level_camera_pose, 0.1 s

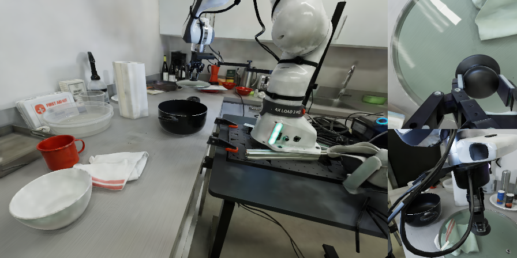R 11 165 1138, -7 99 15, -87 1 -49, 46. Camera 355, 3 45 89, 100 -7 0
R503541534493599515413501451046

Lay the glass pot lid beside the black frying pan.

R501547548492599515411500455006
